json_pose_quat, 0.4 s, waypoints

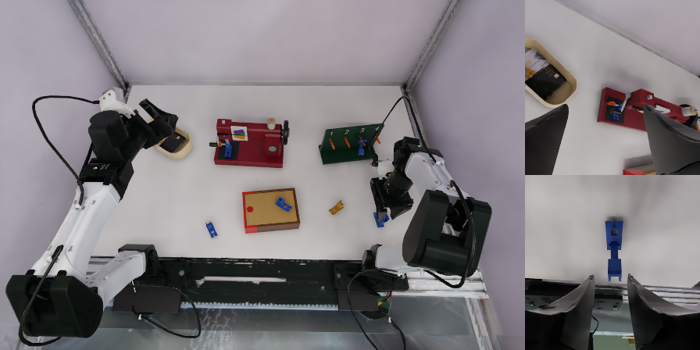R 170 -366 70, -2 0 -100, 15 -99 0, 32. L 344 273 259, 95 -9 -30, 8 -86 51, 82. Camera -147 -22 874, 48 2 -88, 2 -100 -1
{"right": {"position": [0.170, -0.366, 0.070], "rotation": [0.001, 0.997, 0.073, -0.009], "gripper": 0.032}, "left": {"position": [0.344, 0.273, 0.259], "rotation": [0.190, 0.786, 0.185, 0.558], "gripper": 0.082}}

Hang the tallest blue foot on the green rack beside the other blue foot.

{"right": {"position": [0.169, -0.368, 0.053], "rotation": [0.002, 0.997, 0.072, -0.006], "gripper": 0.033}}
